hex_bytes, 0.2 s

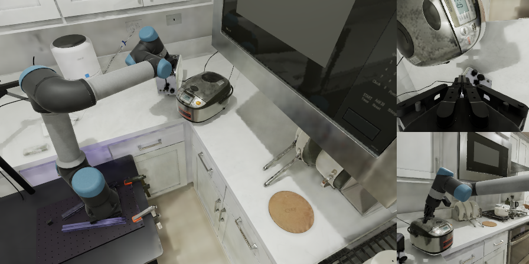R -149 668 1110, 25 89 39, -87 38 -30, 1. Camera 927, 0 72 70, 100 0 0

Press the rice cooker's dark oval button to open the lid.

A436ED7F69138355A7FED
